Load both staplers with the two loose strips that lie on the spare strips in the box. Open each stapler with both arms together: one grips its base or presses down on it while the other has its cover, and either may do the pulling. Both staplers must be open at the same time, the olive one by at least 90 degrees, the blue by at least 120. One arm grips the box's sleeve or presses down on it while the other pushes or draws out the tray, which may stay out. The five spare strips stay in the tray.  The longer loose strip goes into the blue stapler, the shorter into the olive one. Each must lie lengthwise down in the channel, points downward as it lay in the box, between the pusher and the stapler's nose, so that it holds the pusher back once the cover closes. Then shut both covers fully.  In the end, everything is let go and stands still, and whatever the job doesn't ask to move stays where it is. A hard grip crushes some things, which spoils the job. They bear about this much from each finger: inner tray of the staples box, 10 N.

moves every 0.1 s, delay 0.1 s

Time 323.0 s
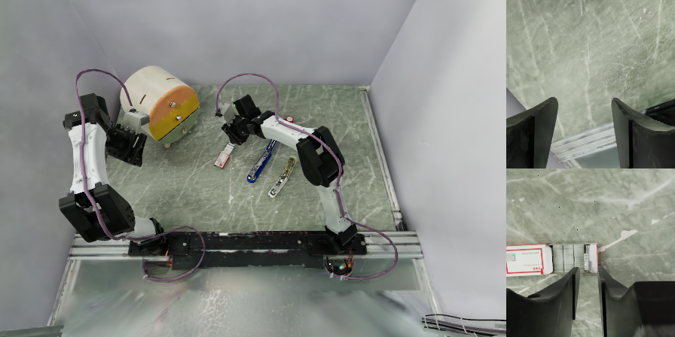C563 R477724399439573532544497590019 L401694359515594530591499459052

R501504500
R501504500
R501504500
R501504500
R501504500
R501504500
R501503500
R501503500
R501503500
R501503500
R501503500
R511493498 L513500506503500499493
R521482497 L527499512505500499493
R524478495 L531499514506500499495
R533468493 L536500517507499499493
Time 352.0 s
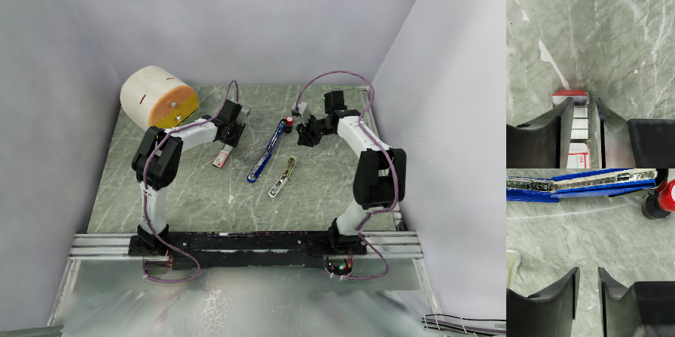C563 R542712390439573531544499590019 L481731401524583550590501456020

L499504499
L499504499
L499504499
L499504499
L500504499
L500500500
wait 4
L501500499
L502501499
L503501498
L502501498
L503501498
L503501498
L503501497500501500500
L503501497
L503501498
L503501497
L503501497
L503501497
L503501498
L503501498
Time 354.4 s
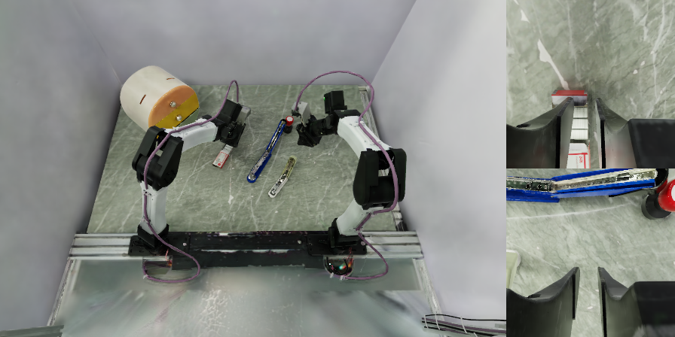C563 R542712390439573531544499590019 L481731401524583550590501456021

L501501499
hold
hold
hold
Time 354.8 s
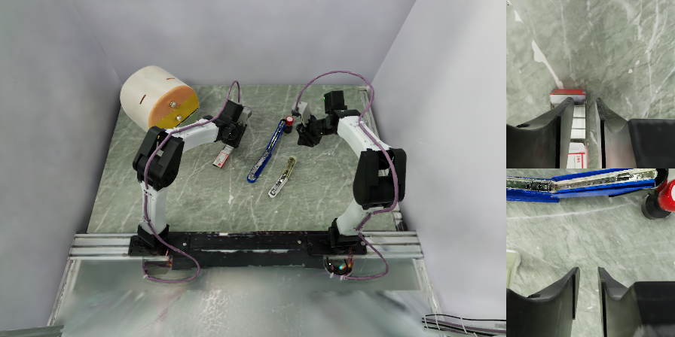C563 R542712390439573531544499590019 L482731400525583550589500455021

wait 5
L500496501501500499500
L501491501502500499500
L501488501503500498500
L501485502503500498500
L500485502503500498500
L501485502503500498500
L501485502503500498500
L501485502503500498500
L501485502503500498500
L502485502503500498500
L502485501503500498500
L501486502503500498500
L500487502503500499500
L500489503503499499500
L500494503
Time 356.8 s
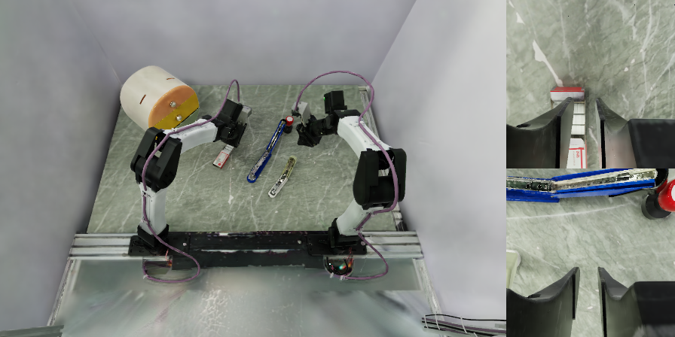C563 R542712390439573531544499590019 L483729400526582551589500454021

L499499502
L499501502
L499502502
L500502501
L500502501
L500501501
L499501502
L499501502
L500501501
hold
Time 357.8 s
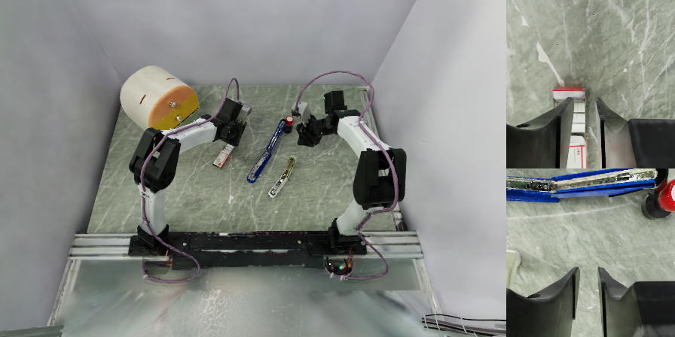C563 R542712390439573531544499590019 L483727401526581552589500455021

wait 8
L499502501
L498503503
L497504504
L497504504499499501500
L495505505
L494506505
L494505505
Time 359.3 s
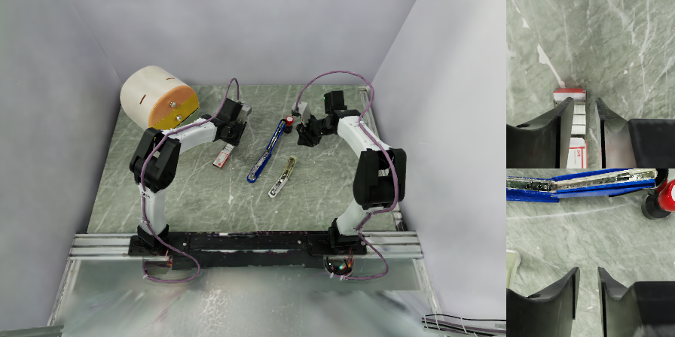C563 R542712390439573531544499590019 L482728401526581552589500455021

L495503505
L497503504
L497503504
L497503504
L497502503
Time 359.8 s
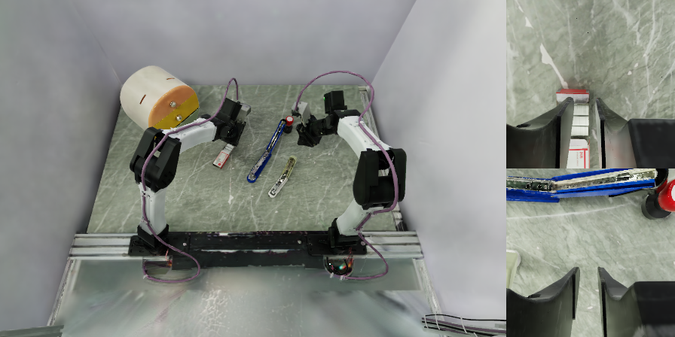C563 R542712390439573531544499590019 L482728402525582552590500456021

L498501502
hold
hold
hold
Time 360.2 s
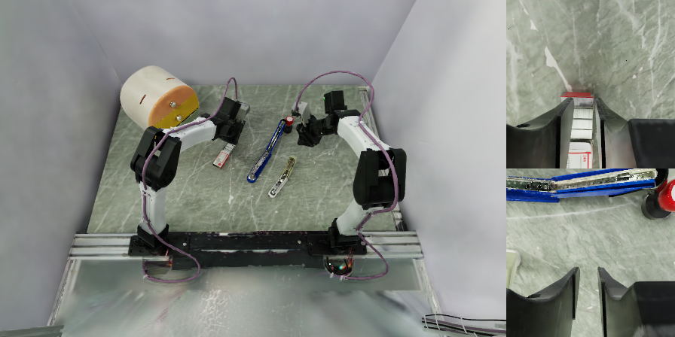C563 R542712390439573531544499590019 L481728403525581552590500457021

L500501498
L500501498
L500501498
L500501498
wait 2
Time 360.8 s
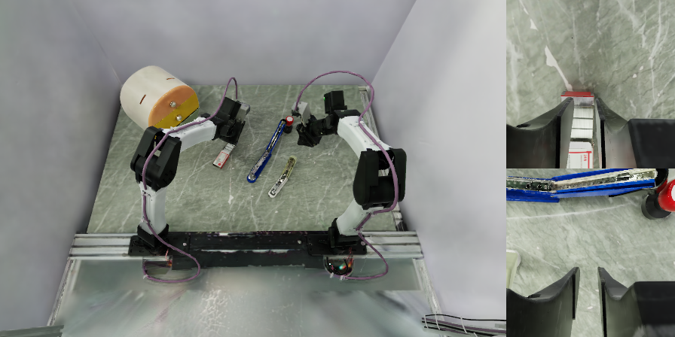C563 R542712390439573531544499590019 L481729402525582552590500456021

L501501499
L502501499500501500500
L503501500
L504501500499503500500
L505501500
L505500500500503500500
L505500499
L504499499
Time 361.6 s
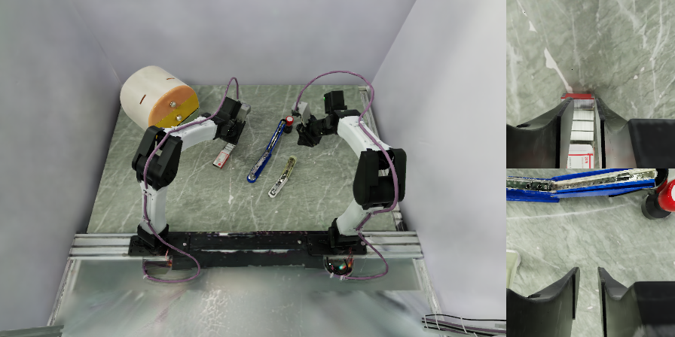C563 R542712390439573531544499590019 L481729403525582551589501455021

L503499499
L503499499
L503499499
L503499499
L502499500
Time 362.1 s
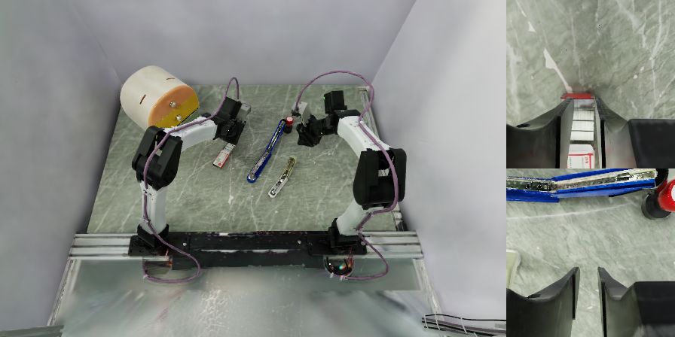C563 R542712390439573531544499590019 L481729403525582551589501454021

L502499500
hold
hold
hold
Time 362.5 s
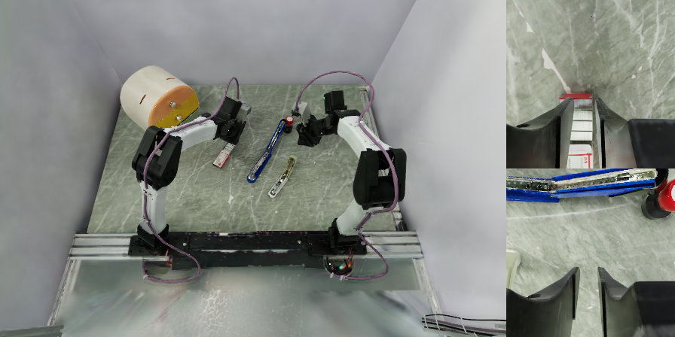C563 R542712390439573531544499590019 L482729403526582551589500454021

L501500500
L500501500
L500502499
L500503499499500500500
L500504499
L500504499
L499504499
L499503499
L499504499499500501500
L499504499
L499505499
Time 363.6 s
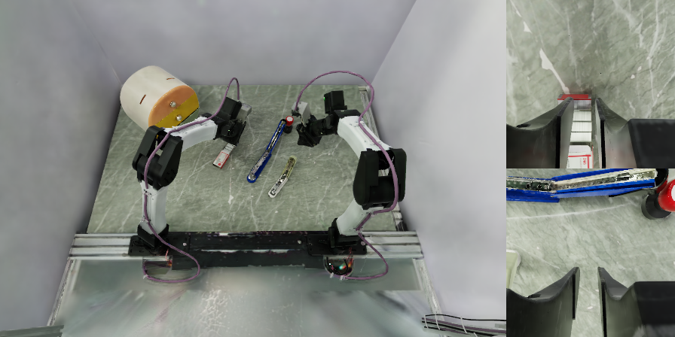C563 R542712390439573531544499590019 L482730402526583550589500454021

L499505499
L499504499
L499504499
L498504499
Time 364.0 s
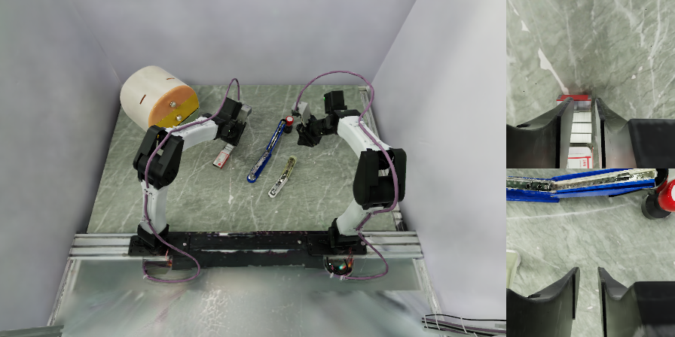C563 R542712390439573531544499590019 L482731402526583549588500453021

L498505498
L498505498499500501500
L498506498
L498506498
L498506498
L498505498
L498505498
L498505498
L498505498
L500500500500500500500
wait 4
L501500499
hold
L501500499
L502501498
L502501498
L502501498
L502501498
L501501498
hold
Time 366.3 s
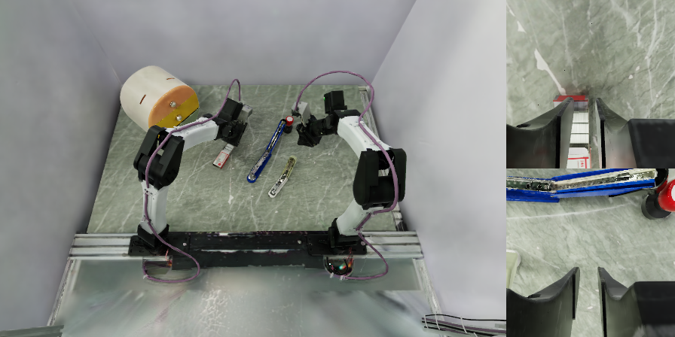C563 R542712390439573531544499590019 L483731402526583549588500453021

hold
hold
hold
hold
L499501499500500500500
hold
L500501499
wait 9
L500501499
hold
L500501498
L501500498
hold
hold
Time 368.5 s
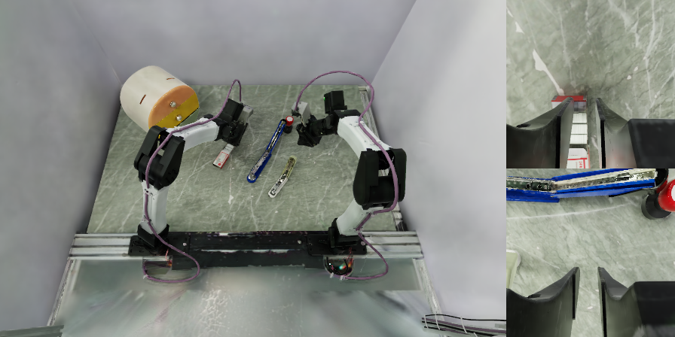C563 R542712390439573531544499590019 L483731402526583550588501453021

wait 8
L501500498
L501500498
L501500498
L501500498
L501500498
L501500498
L501500498
L501500498
L501500498
L501500498
L501499498
L501499498499501500500
L501499498
L502499498
L502499498
L502499498
L502499498
L501499498
L501499498
L501499498
L501499498
L501499498
L501499498
L501499498
L501499498
hold
hold
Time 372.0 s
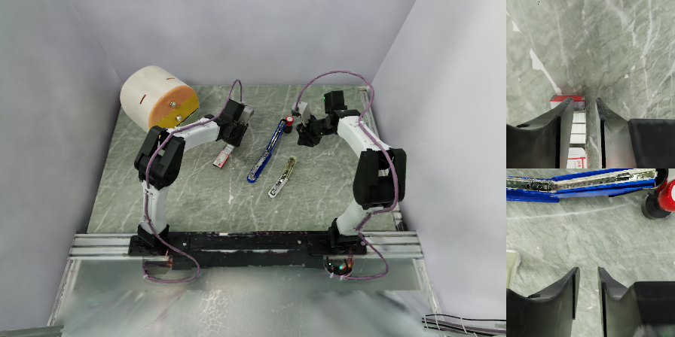C563 R542712390439573531544499590019 L484731401526583549588501452021

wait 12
L500492502502500499500
L500486503503500498500
L501483503504500497500
L501480504505500497500
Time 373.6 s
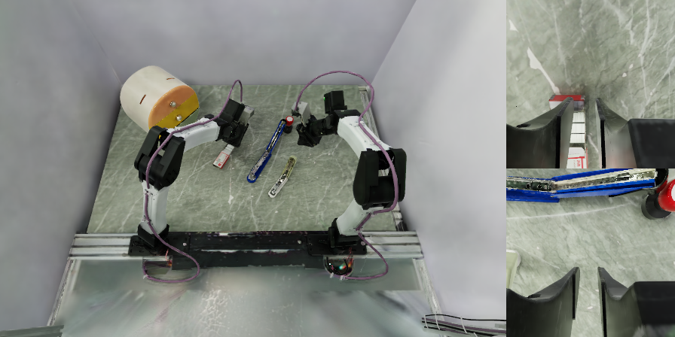C563 R542712390439573531544499590019 L484731401526583548588500452021

L502480505505500497500
L501481507506499498500
L501482508506499498500
L501482509507499498500
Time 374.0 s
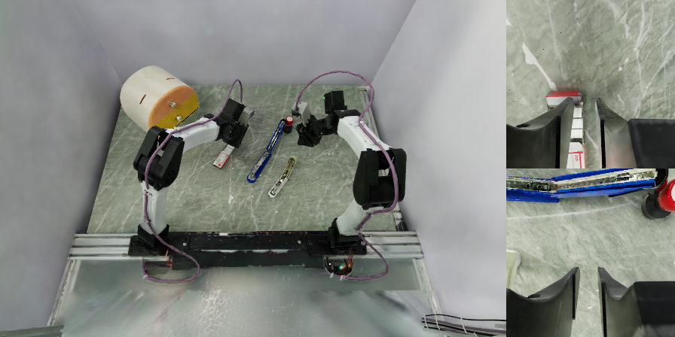C563 R542712390439573531544499590019 L484730399527584546587499451021

L502481510507499498500
L502481511508499497500
L502482510507499498500
L501486510506499498500
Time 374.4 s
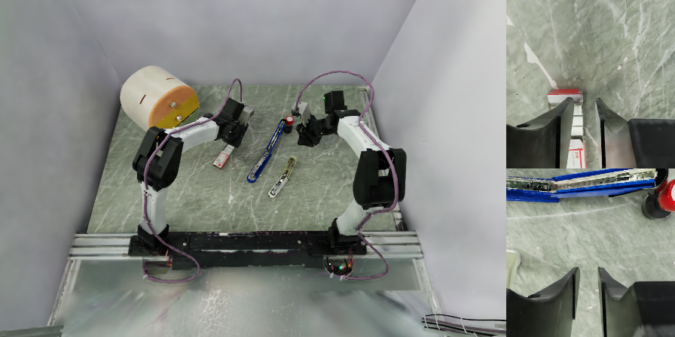C563 R542712390439573531544499590019 L484727400528583548587499451021

L501494507504499499500
L500500505
L500503502
L499504500
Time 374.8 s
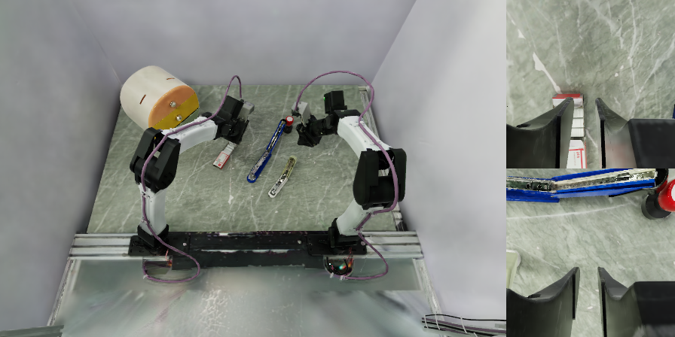C563 R542712390439573531544499590019 L485725402530580552587499451021

L499504500
L499505499
L499505498
L499505498
L499505498
L499504498
L500504499
L499503499
L499503499
L500503499
L500503499
L500503499
L499503499
L500503499
L500503499
L497504500
L493505501
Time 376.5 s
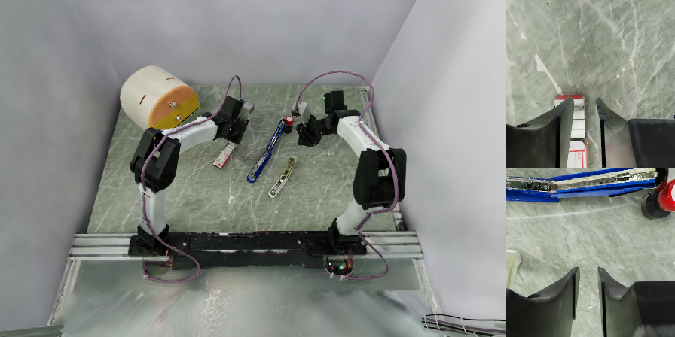C563 R542712390439573531544499590019 L485725402529580552588500452021

L490506501
L488505503
L490502505
L493499507501500500500
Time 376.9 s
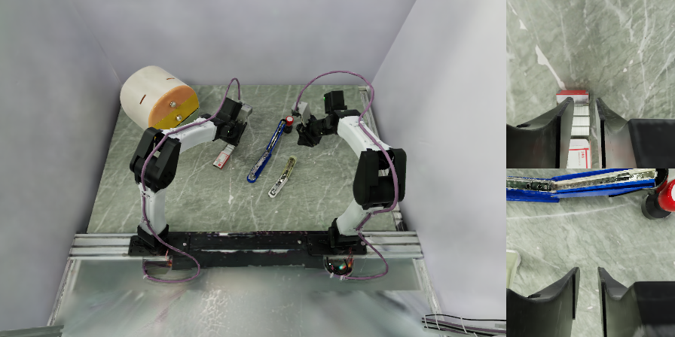C563 R542712390439573531544499590019 L481728401527582550588501452021

L495498506
L497498505
L497500505
L497501504
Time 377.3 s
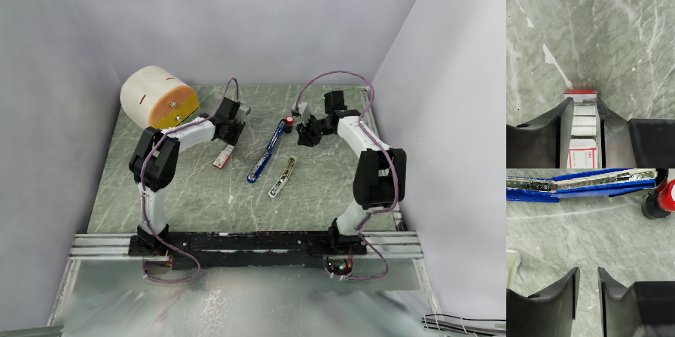C563 R542712390439573531544499590019 L480728402527582551588501452021

L498503503500501499500
L499505503
L500503503
L500501503
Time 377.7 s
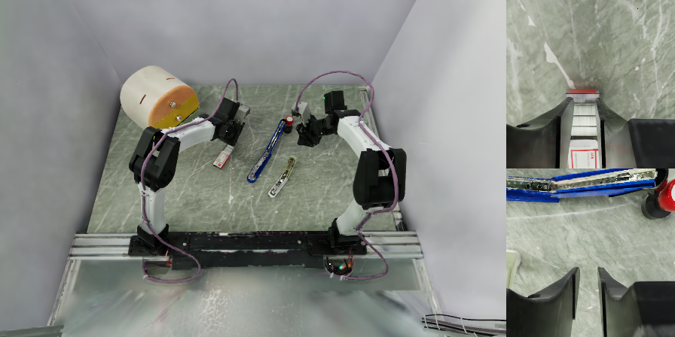C563 R542712390439573531544499590019 L480729401526582550588501452021

L500499503
L500498504
L500498504
L500498504
L500499503
L500499502
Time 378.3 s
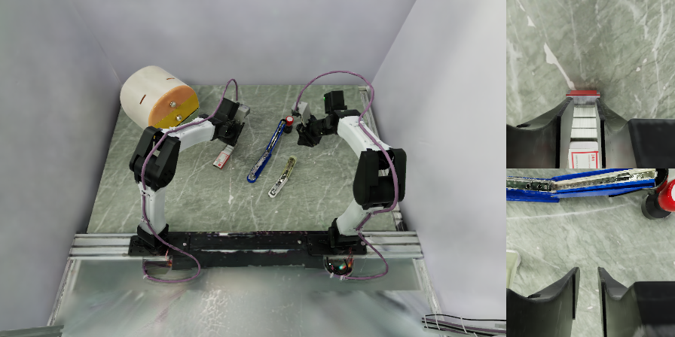C563 R542712390439573531544499590019 L480729402527582550588501452021

hold
hold
hold
hold
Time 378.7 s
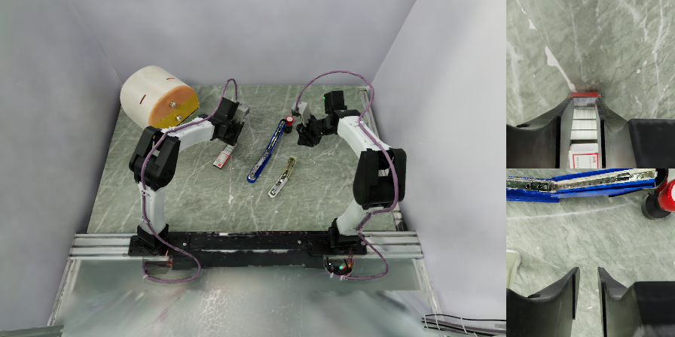C563 R542712390439573531544499590019 L480729402528582550587500451021

hold
L500500500
L499501499
L499502499
L499502498
L499501499500500501500
L499500499
hold
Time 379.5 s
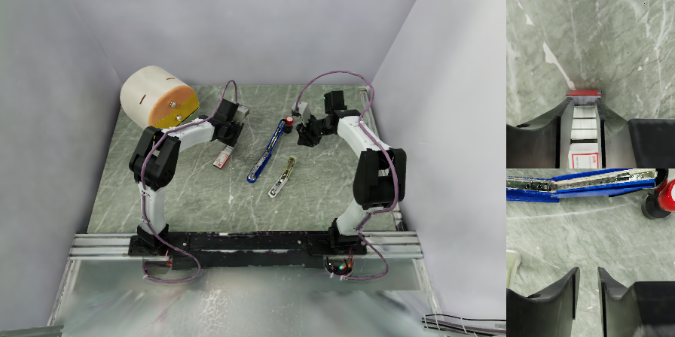C563 R542712390439573531544499590019 L480730402528582550587500451021

hold
hold
L500498501
L500498501
L500498501
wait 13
L500499500
L500500500
hold
L500501500
L500501500499500500500
L500502500
L500502500
L500503500
L500503500
L500504499
L500505499
L500505499
L500505499
L500505499
L500505499
L500505499
L500505499
L500505499
L500505499
L499505499
L499504499
L499502499
